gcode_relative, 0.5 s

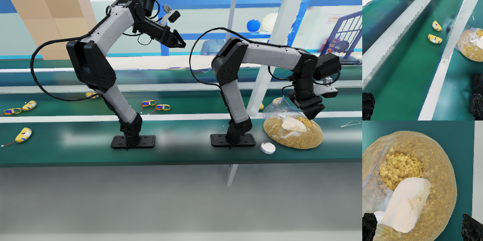R 13 -505 166, 3 -48 -88, -100 -4 -1, 78. L 227 9 380, 26 -82 -51, -93 -36 10, 90. Camera -525 2 587, 76 1 -65, -1 -100 -2

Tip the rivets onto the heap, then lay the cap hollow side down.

T1 G91 G1 X-0.5 Y-0.1 Z-0.3 A0.2 B0.0 C0.1 S78.4
